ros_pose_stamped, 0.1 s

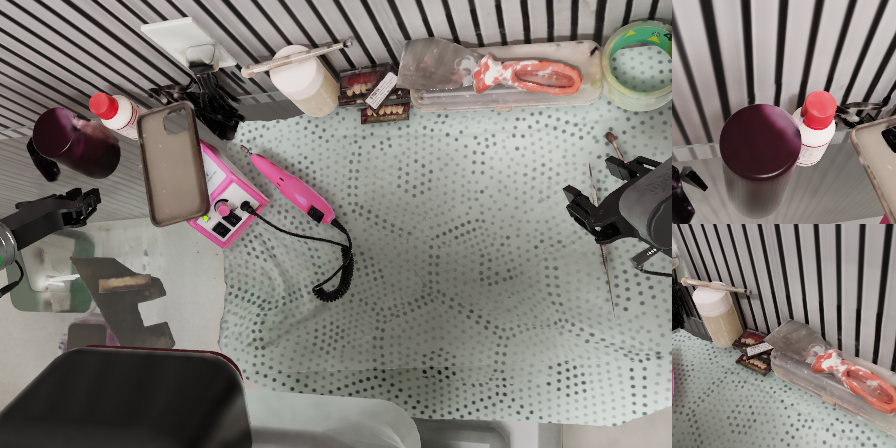R 272 -260 163, 46 46 -76, 59 -80 -13, 41. L 277 320 114, 48 -9 -88, -6 -100 7, 18. Camera 140 -201 855, 13 26 -96, 3 -96 -26
right_pose: {position: {x: 0.2722, y: -0.2598, z: 0.1627}, orientation: {x: -0.898, y: -0.270, z: -0.306, w: 0.167}}
right_gripper: {position: 0.0405}
left_pose: {position: {x: 0.2767, y: 0.3202, z: 0.1136}, orientation: {x: 0.968, y: -0.021, z: 0.246, w: 0.040}}
left_gripper: {position: 0.0182}

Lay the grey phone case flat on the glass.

right_pose: {position: {x: 0.2749, y: -0.2480, z: 0.1587}, orientation: {x: -0.897, y: -0.276, z: -0.301, w: 0.170}}
right_gripper: {position: 0.0404}
left_pose: {position: {x: 0.2800, y: 0.3137, z: 0.1146}, orientation: {x: 0.973, y: -0.012, z: 0.229, w: 0.035}}
left_gripper: {position: 0.0179}
